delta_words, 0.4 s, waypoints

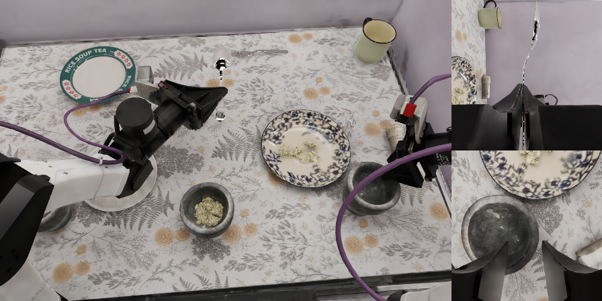R 328 629 302, -64 71 29, 50 11 86, 40. L -13 547 428, 62 -1 79, 0 -100 -1, 2. Camera 746, 0 88 47, 100 0 0

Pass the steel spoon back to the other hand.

R left 68 up 26 away 65 tipnear 4 cw 22 tipright 14 open 1 L close 2
